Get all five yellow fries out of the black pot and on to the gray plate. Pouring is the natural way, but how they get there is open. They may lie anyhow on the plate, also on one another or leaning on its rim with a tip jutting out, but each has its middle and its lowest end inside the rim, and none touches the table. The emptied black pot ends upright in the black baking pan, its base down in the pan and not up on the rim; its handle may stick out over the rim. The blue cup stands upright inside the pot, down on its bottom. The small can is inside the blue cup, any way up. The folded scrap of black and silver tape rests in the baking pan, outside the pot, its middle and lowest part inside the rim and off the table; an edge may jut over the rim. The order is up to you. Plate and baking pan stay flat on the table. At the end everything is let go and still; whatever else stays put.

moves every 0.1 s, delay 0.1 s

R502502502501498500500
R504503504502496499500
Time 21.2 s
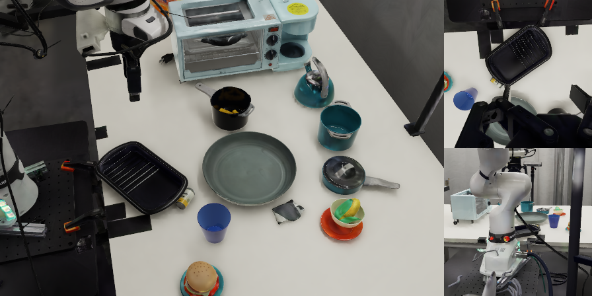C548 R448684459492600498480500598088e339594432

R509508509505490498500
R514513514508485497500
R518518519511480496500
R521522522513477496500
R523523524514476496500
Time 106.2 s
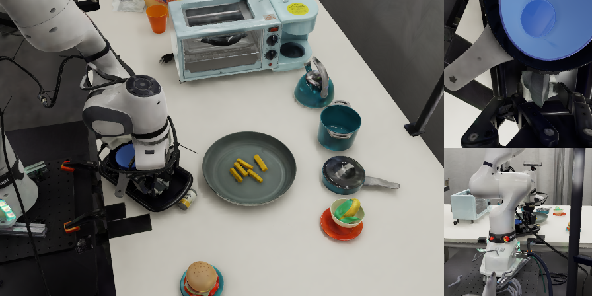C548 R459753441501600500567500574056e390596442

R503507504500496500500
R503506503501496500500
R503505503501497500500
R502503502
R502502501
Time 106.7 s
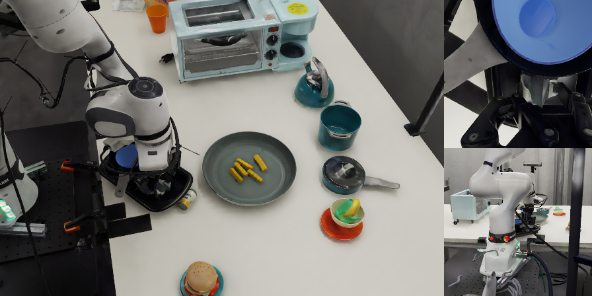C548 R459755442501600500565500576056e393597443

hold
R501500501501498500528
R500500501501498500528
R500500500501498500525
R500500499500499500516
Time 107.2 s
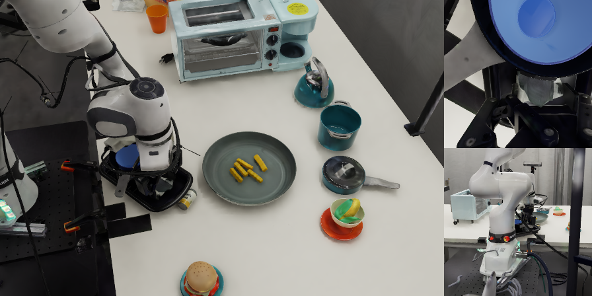C548 R460756442501600500564500577073e394597444

R500500499500499500506
hold
hold
hold
hold
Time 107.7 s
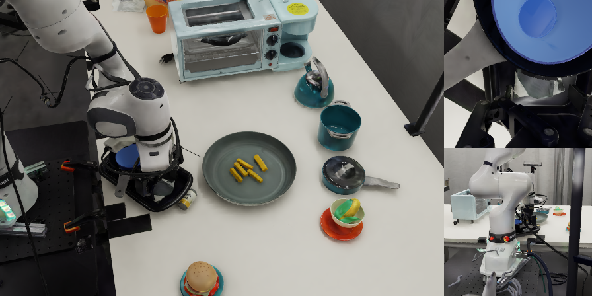C548 R460756442501600500563499577083e394597443

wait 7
R500494499
R500489499
R506472496500499500500
R510456494500498501500
R519458490501496501500
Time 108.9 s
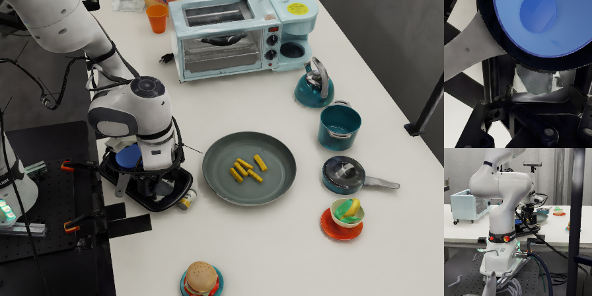C548 R462754441501600499561500579083e393597443

R524466488502495501500
R523478487502494502500
R520489487501493503500
R517495489501494503500
R512499493501496503500
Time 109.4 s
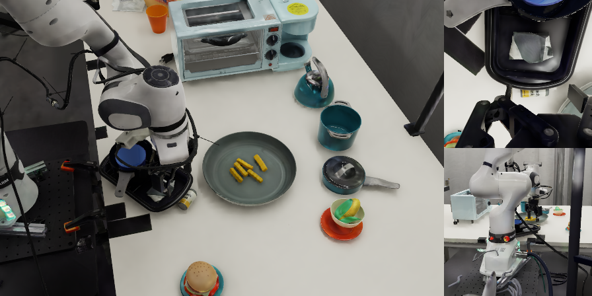C548 R471743437503600499554499584083e389595440

R509501495501497503495
R507501496501497503495
R507500496501498503500
R507500496501498503500
R507499496501498503500
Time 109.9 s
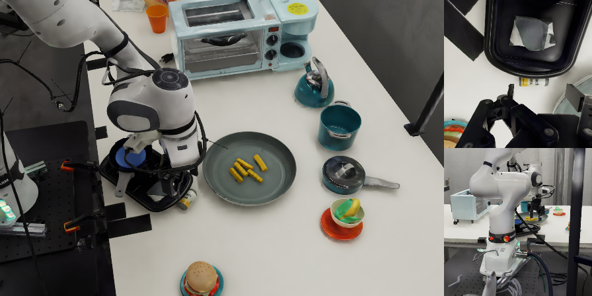C548 R476744434503600499550500587078e392596440

R506499496502498503500
R504499497502498503500
R502499499502499503500
R500499501501500503500
R498499502502501503500
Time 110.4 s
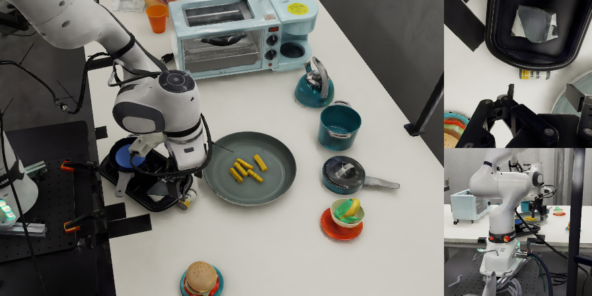C548 R479744432503600499547500588078e394597441

R497499502502501503500
R497499502502501503500
R497499502502501503500
R498499502
hold
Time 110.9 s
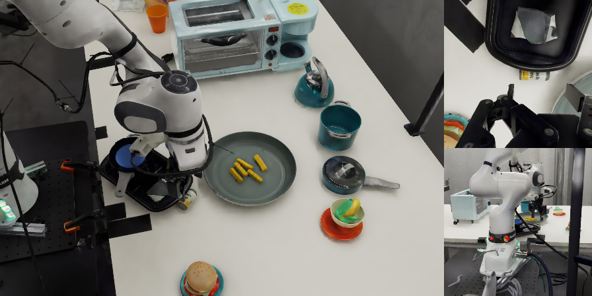C548 R478743433501600500548500588078e394597441

hold
hold
hold
hold
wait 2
R500506501
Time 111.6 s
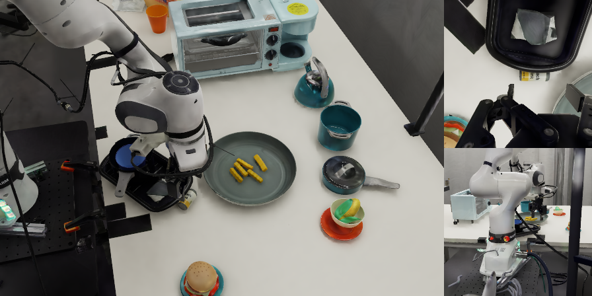C548 R478743433500600501548500588078e395597441

R499512500
R499517499
R501520498
R503516498
R504515499
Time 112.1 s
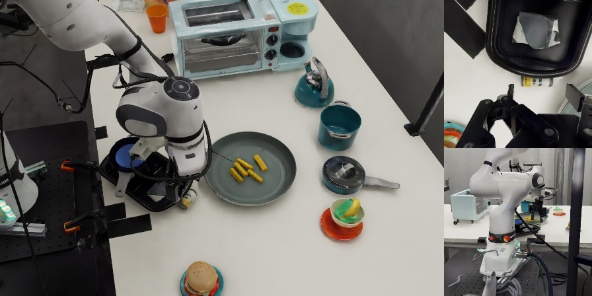C548 R477748433498600501548500587078e397599442

R505513500
R505513501499499497500
R505510501499499497500
R505509500
R504509500
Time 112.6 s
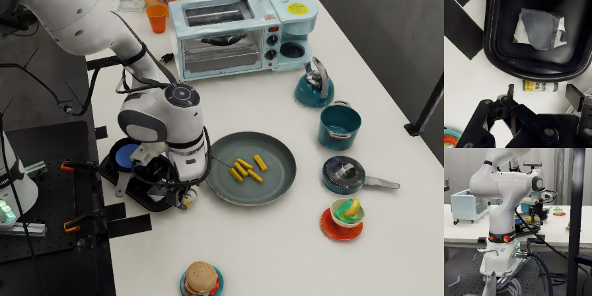C548 R476752432498600500548501588078e400601443

R504508500
R504507500
R504507499
R505505499
R505505499
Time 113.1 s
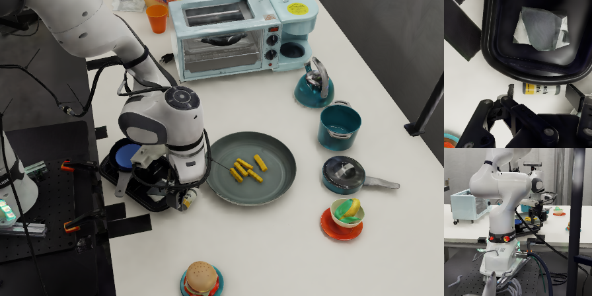C548 R476754432498600500548501588078e402602444

R504504499
R504503499
R504502499
R504501499
R502501499500501498460
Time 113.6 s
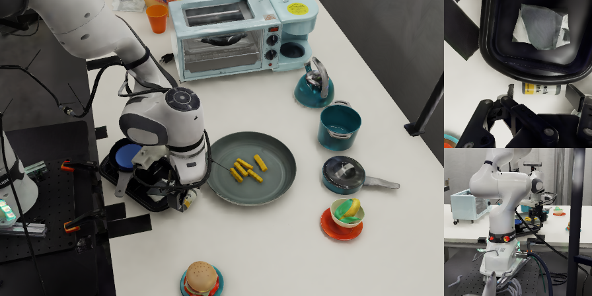C548 R477755432499600500548501588078e403602444

R501501499500500499460
R499501500500500499460
R499500500500500500460
R498500501500500500460
R497500501500500500460
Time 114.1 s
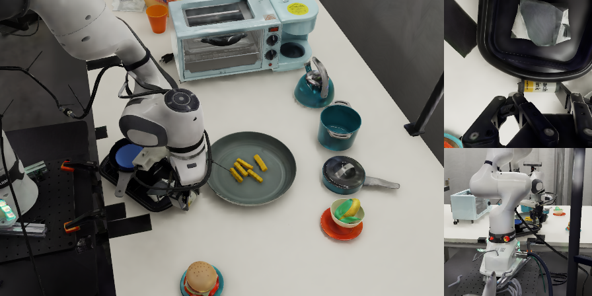C548 R478755432500600500548500588053e404602443

R497500501500500500460
R497500501500500500460
R497500501
R497500501
R497500501
R497500501
R497500501
R497500501
R497500501
R497500501
R497500501
R497500501
R497500501
R497500501
R499500500
R500499499
R504499497
R508498495
R510487494
R511477494
R508456496
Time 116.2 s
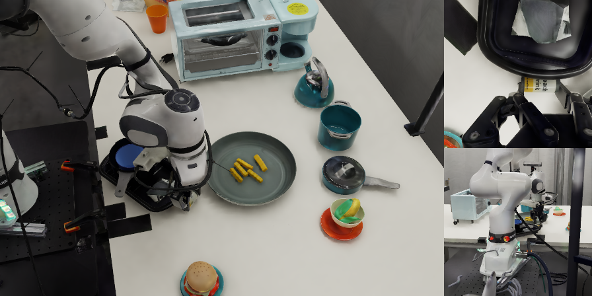C548 R480754431502600500548499588052e401601442

R502437497
R486424506
R471419515
R469439516
R459459520
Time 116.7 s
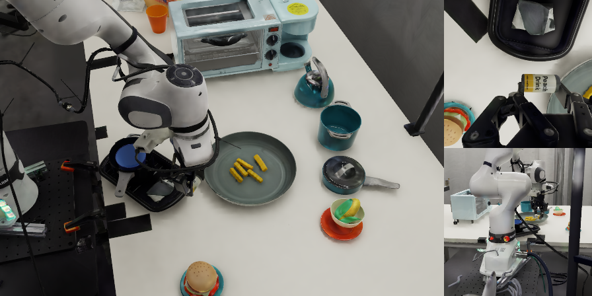C548 R480733433502600500546499589052e389596438

R452478520500502502490
R447488522499502503490
R455491519499502503490
R456491521
R455491521
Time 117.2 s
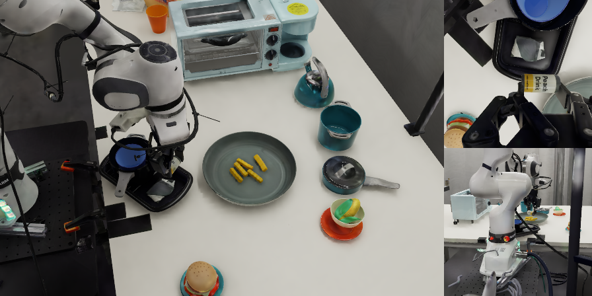C548 R467729440501600501547499589052e373591434

R451492523
R457492520
R456491520
R455491521
R454492521
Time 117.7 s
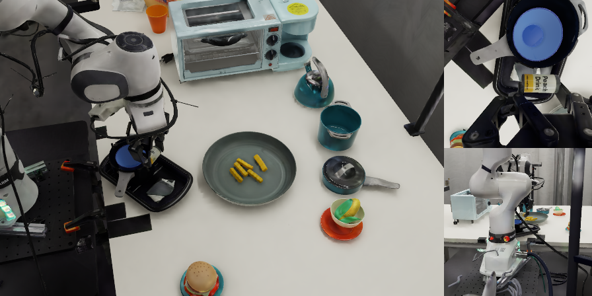C548 R455729448500600501547499588052e364591432

R464492515
R469492512
R473493509
R479499506
R484505504
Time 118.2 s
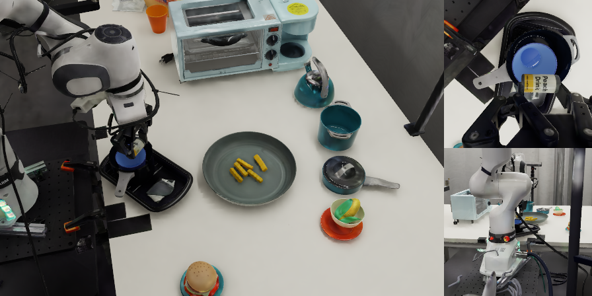C548 R445729453501600501547499588052e354591430

R489509502
R494510501
R497511501
R498512501
R499512501
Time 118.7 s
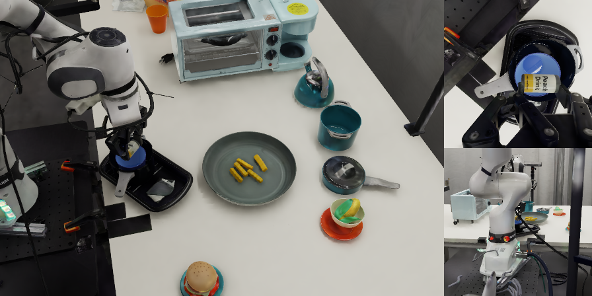C548 R442732454500600501547499588052e354591430

R499510501
R500509501
R500508502
R500506502
R500505502
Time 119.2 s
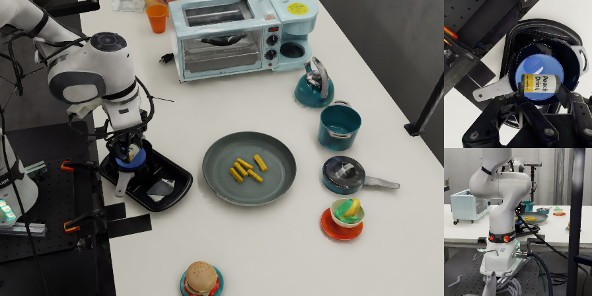C548 R442734454500600501547499588052e357591431

R499504502
R500503501
R500502501
R500502501
R500501501
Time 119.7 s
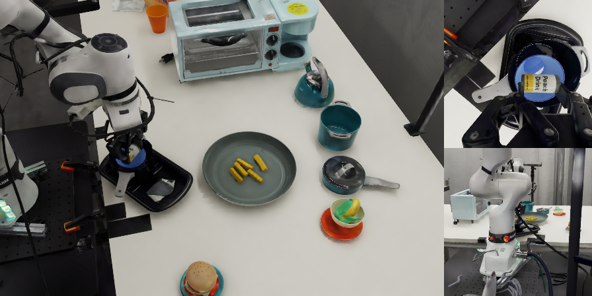C548 R442735454500600501547500588052e358591431

hold
hold
hold
hold
hold
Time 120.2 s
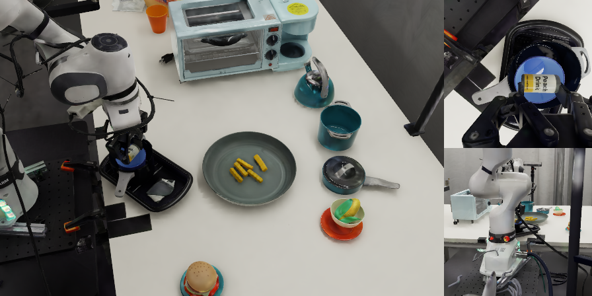C548 R441735454500600500548500588052e358591431

hold
hold
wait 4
R499500500500500500516
R499500500500500500516
R499500500500500500516
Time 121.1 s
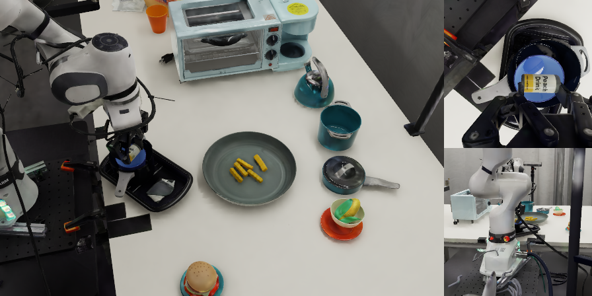C548 R442735454500600500548500588058e359591431

R499500500500500500509
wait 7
R499494500
R499488500
R499471500
R499456500
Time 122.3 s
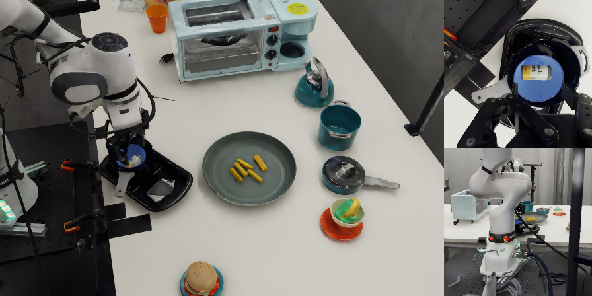C548 R442735454500600500548500588068e357591430

R499443500
R498436500
R497445499
R496456499
R495473498
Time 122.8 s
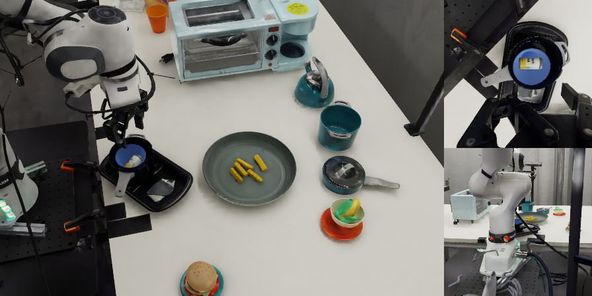C548 R443718455500600500548500588068e344593425

R495485498
R495492498
R496495498
R497496498
R498496498
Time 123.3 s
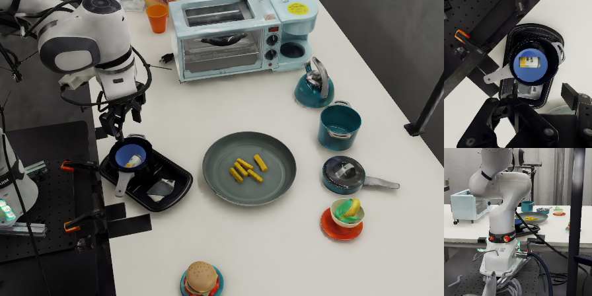C548 R442714455500600500548500588068e339595423

R499496498
R500497498
R500498499
hold
hold
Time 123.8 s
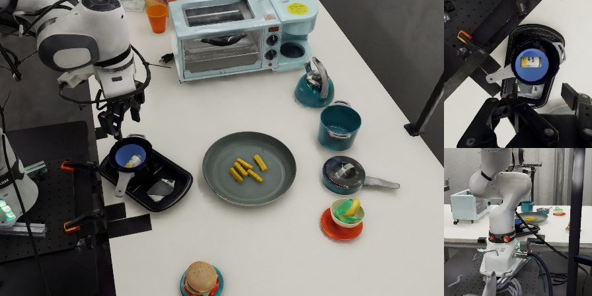C548 R442712454500600500548500588068e338595423

hold
hold
hold
hold
hold
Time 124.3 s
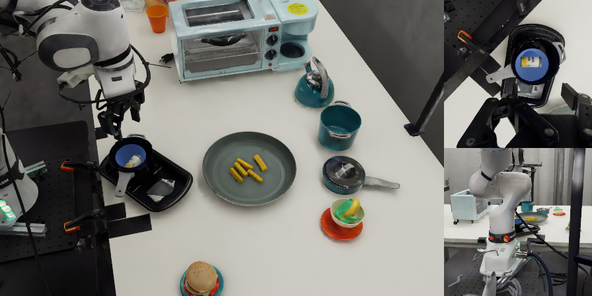C548 R442712454500600500548500588068e338595423

hold
hold
hold
hold
hold
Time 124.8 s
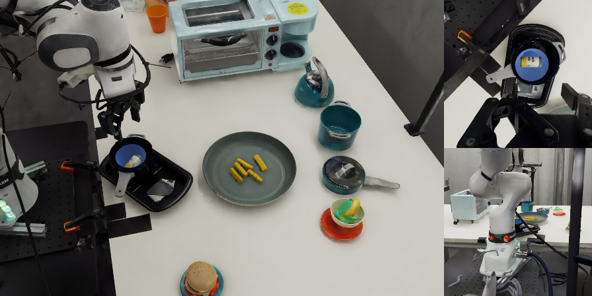C548 R442712454500600500548500588068e338595423

hold
hold
hold
hold
hold
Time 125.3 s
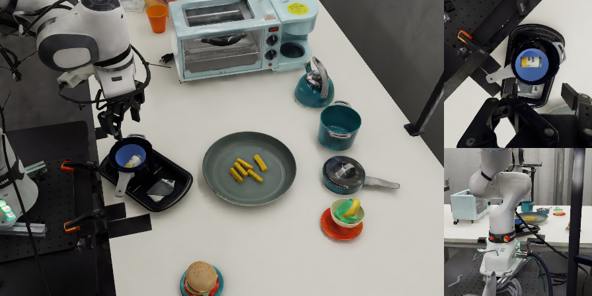C548 R442712454500600500548500588068e338595423

done
